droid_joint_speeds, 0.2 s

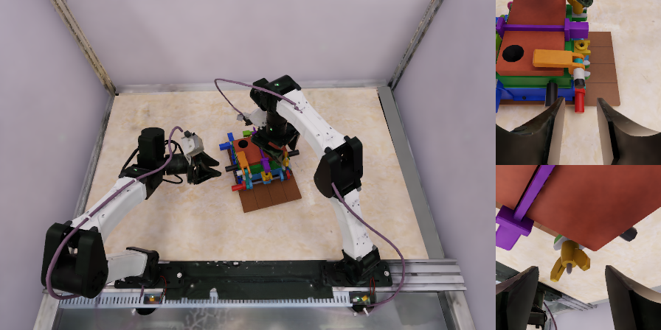R joints 33 129 131 -95 1 -19, 334 -107 145, -4 -1 -100, 78 -62 -3, 67. L joints -13 71 41 0 60 25, 270 97 180, 22 -94 -25, -97 -24 6, 32. Camera -159 -17 945, 49 3 -87, 0 -100 -3

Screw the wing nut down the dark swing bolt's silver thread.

[0.06, -0.09, -0.18, 0.07, 0.00, -0.61, 0.22, 0.00, 0.00, 0.00, 0.00, 0.00, 0.00, 0.62]
